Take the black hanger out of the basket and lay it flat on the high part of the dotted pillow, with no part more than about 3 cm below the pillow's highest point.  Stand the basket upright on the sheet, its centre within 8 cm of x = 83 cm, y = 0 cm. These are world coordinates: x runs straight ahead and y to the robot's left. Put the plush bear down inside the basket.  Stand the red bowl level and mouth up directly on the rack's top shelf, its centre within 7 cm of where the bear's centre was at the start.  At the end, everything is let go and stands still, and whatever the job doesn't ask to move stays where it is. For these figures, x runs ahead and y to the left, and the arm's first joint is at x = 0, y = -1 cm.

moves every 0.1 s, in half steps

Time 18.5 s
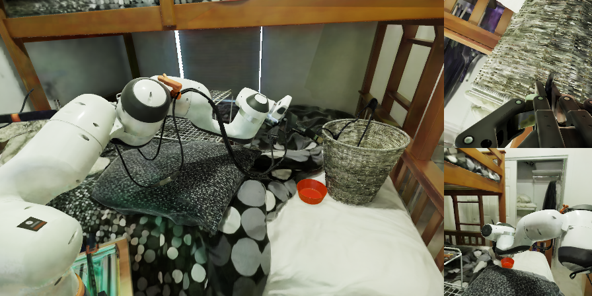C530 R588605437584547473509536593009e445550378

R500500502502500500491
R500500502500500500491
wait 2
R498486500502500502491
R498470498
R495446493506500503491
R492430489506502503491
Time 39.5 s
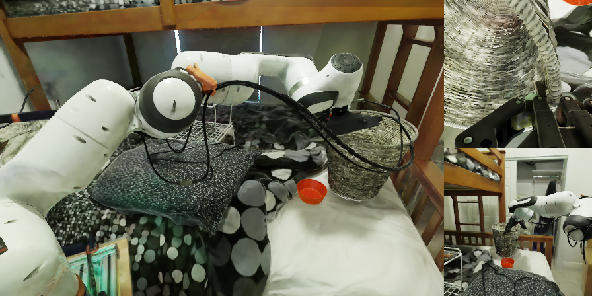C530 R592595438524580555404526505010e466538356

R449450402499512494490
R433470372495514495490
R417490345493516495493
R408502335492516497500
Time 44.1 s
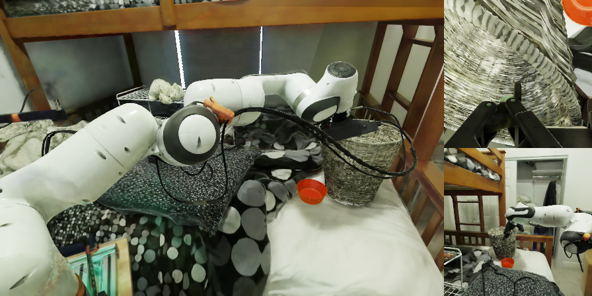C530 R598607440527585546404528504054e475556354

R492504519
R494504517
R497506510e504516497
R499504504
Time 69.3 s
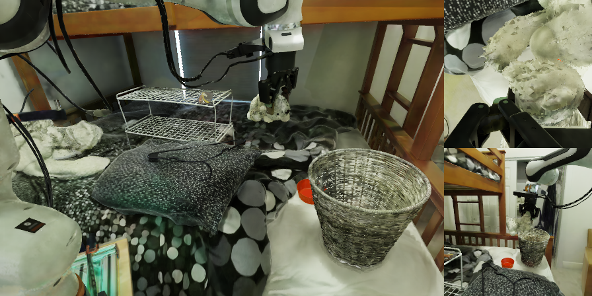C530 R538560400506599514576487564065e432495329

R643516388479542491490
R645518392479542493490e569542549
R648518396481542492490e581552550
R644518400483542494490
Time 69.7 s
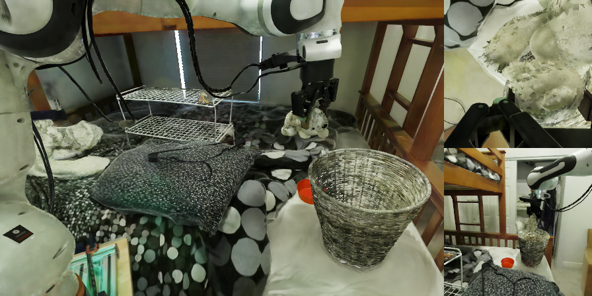C530 R559565383512599503586488550065e440500335

R639518403483540494490
R622514417485538496490
R610510429488534498490
R591504442490530499490
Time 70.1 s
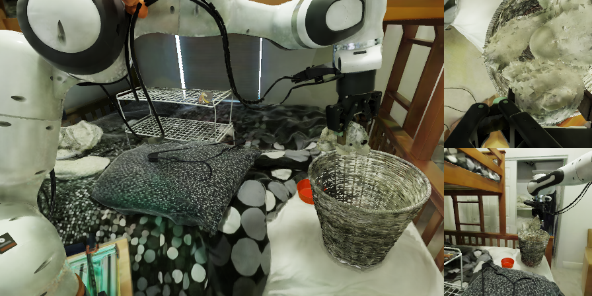C530 R577571369515599495593488536065e451508340

R578500449490526499490
R560494462492520499490
R545490472494516499490
R526484482498514500490
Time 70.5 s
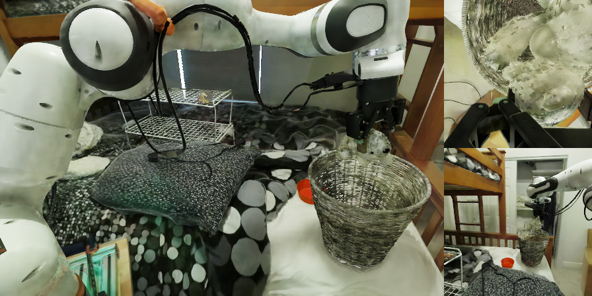C530 R586573364516598489595488530065e458515342

R513480490500510502490
R505478491500510502490
R501478492500508502490
R499480492500508502490
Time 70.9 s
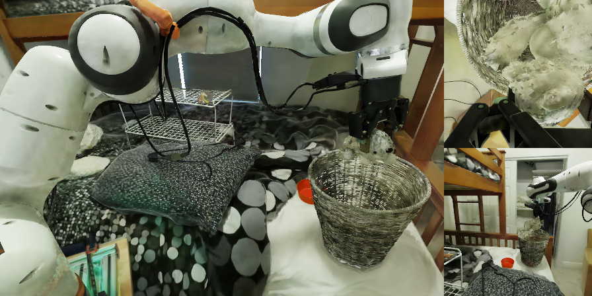C530 R587573364516598489595488529065e460516342

R499480490500508502490
R501484492500506502490
R501490494
hold
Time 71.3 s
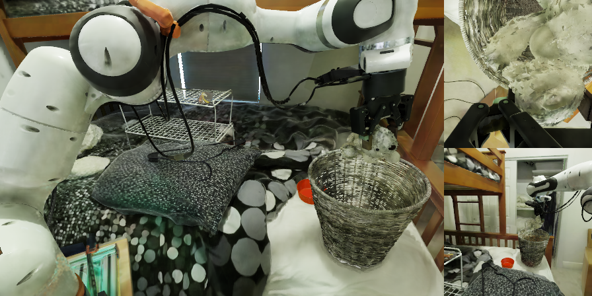C530 R587570362515598488596489526065e461517341

R501502504
R499504506
R499502504
hold
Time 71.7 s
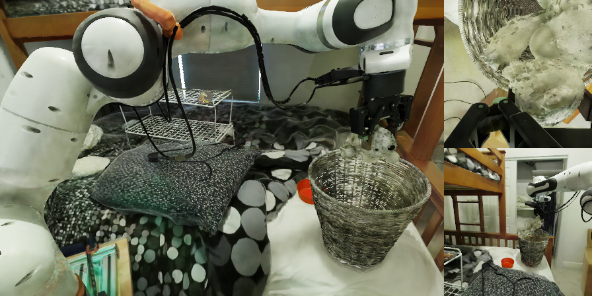C530 R587571363514598488596489526065e461517341

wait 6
R500516498
R504532497502500502490
R508566497
R513594494503500504490
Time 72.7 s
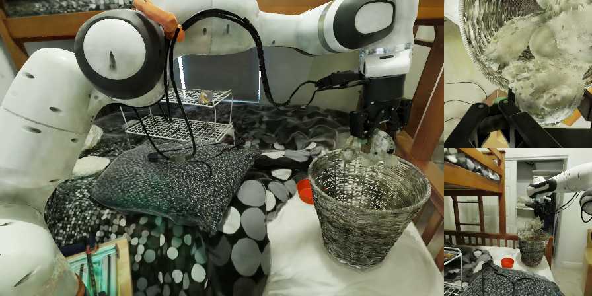C530 R587574362513598488596490525065e462518342

R522624497503500504490
R526642499503498504490
R530650500
R530652500502498502490
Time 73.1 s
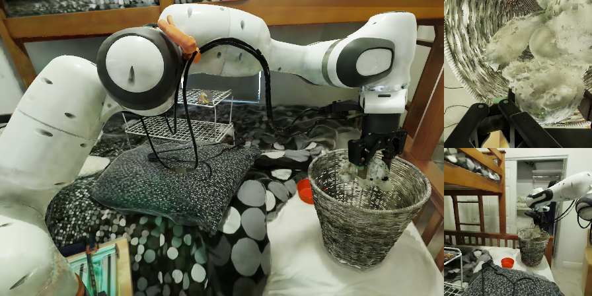C530 R589594362509599488597494524065e466524343

R529648502502496502490
R529644504500496502490
R529642506
R531640508500496500490
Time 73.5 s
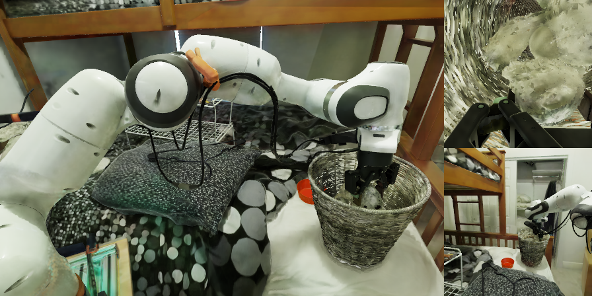C530 R591616363506599488597497523065e471533345

R535632507500496500490
R537624507
R539608507500496498490
R538598509
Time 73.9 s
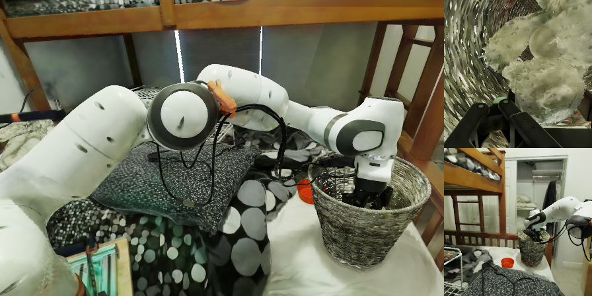C530 R593635363503599487597500524065e476544346

R536580509502496498490
R534568512
R530550510
R525538509
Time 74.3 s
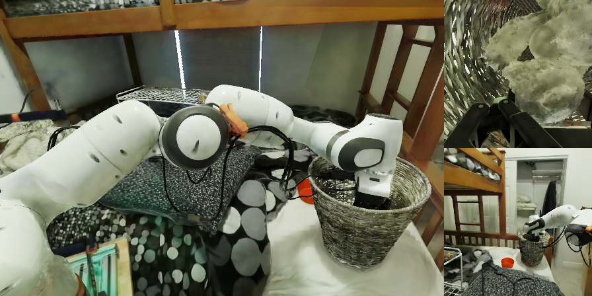C530 R596645363502599488597501525065e480552345

R521522509
R517512508
R513508508
R511508507
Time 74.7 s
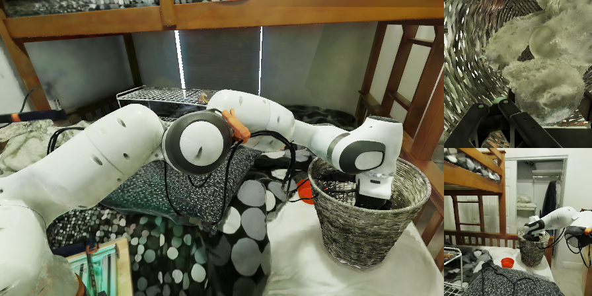C530 R597646364503599488597500525065e480554344

R511508507
R509508505
R509508505
R506508503
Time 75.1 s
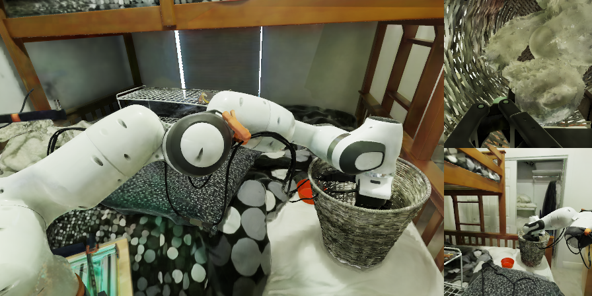C530 R597646364503599488597500525065e481555344

R506506501
R506506501
R504504499
hold
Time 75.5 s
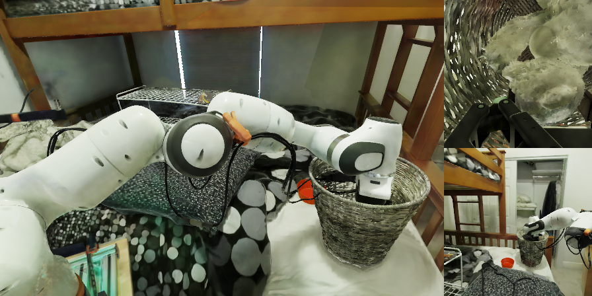C530 R598647365504599489597499525065e481555344

hold
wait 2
R500502498498500500523
R500502498498500500523
R500502498498500500523
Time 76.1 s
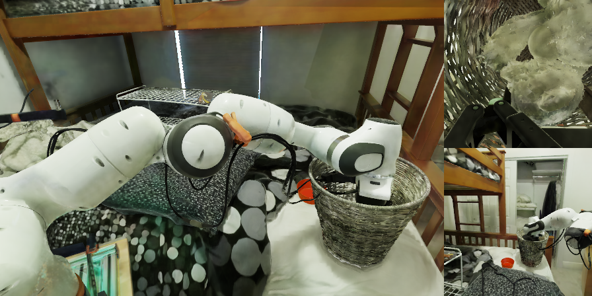C530 R598648364505599488597499525077e481556344

R498500498498500500516
R498492498498500500506
R498486498
R498486500
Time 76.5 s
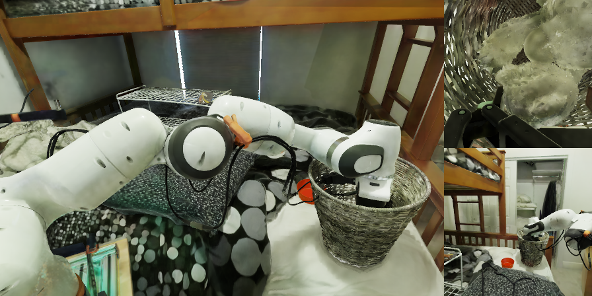C530 R599648364505599488597498525088e481557344

R494490501
R492494499
R490496499
R490496499
R490496497
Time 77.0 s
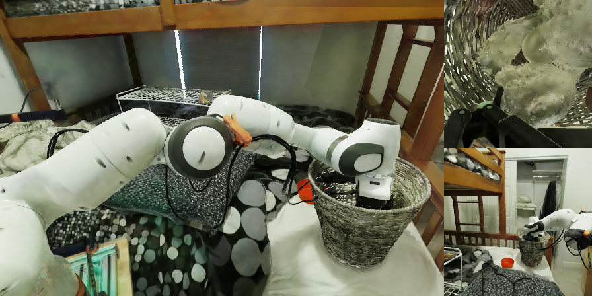C530 R599648365506599488597498526088e481557344

R492496497
R492496497
R494498497
R496498497
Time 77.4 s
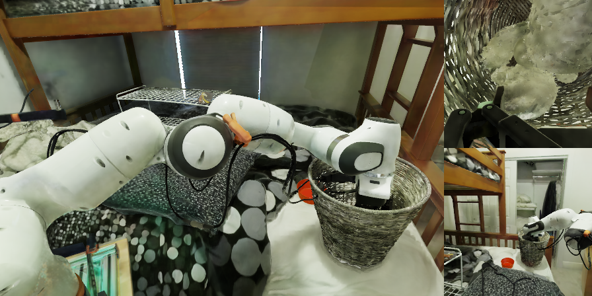C530 R598647365505599487597499525088e481556344

R496500497
R496502497
hold
hold
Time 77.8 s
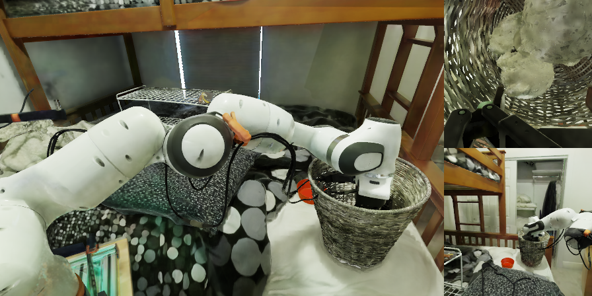C530 R598647364504599487597499525088e481556345

hold
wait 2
R504500499
R504500499
R502482500
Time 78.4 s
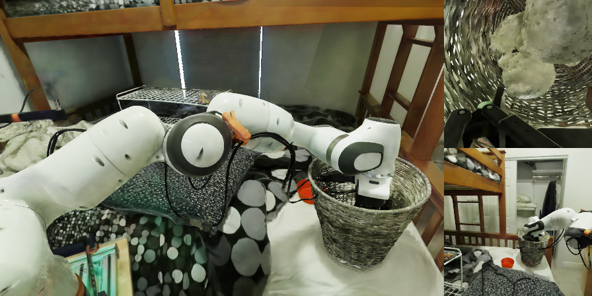C530 R598647364504599487597499525088e480555345

R500466498
R494432497502498498500
R485406496
R477372493501498496500
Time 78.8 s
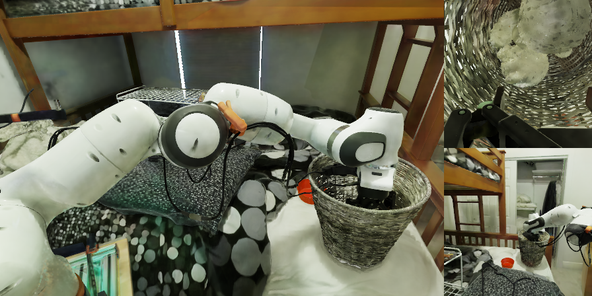C530 R598638364506599487597497525088e479549345

R467350492
R459336491504498497500
R454330490
R451346496504496499500
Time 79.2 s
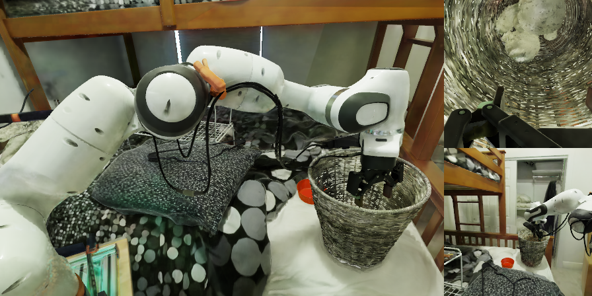C530 R595613363510599488597493524088e472534345

R452364502
R450396521502492500500
R450418537502490498500
R446444562500486498500
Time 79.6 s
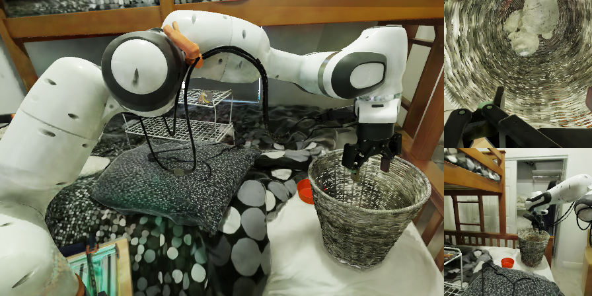C530 R589596367512599490596491526088e464523345

R440460579497482496500
R433478606497480496500
R428488626497478492500
R428496643499478490500
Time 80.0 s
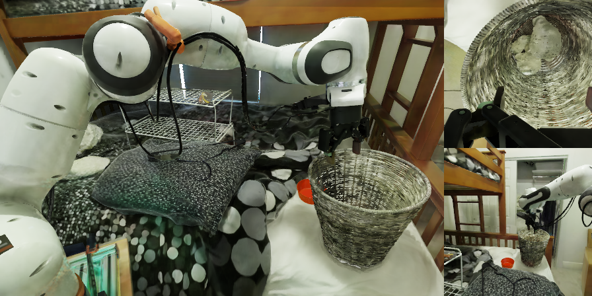C530 R580592381513599490593491535088e457518348

R425498651498478488500
R429498649501478490500
R434498646501478490500
R448508628503478490500
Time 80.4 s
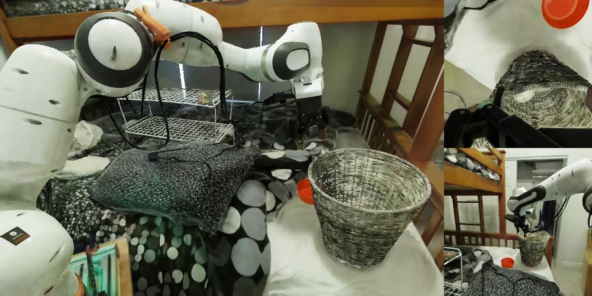C530 R565593407518598491587489549088e448516355

R461520614503480490500
R477540590503484490500
R494558573501486490500
R513584555501490492500
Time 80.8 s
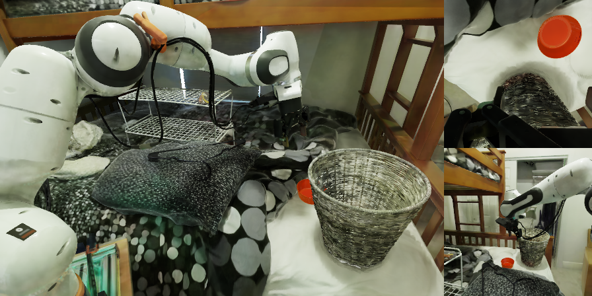C530 R558598421521597493581486557088e445518358

R528606543501492492500
R544632527501492492500
R555652517501492492500
R560652510503492494500
